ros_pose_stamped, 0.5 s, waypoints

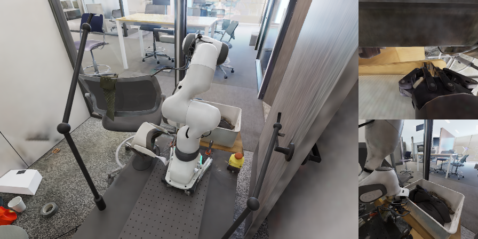R 275 82 49, 9 4 -99, -5 100 3, 18. Camera -595 -167 926, 75 27 -61, 35 -94 1
pose: {position: {x: 0.2750, y: 0.0821, z: 0.0487}, orientation: {x: -0.026, y: 0.998, z: 0.019, w: 0.047}}
gripper: {position: 0.0183}

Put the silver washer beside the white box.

pose: {position: {x: 0.2732, y: 0.0817, z: 0.0497}, orientation: {x: -0.024, y: 0.998, z: 0.015, w: 0.047}}
gripper: {position: 0.0295}
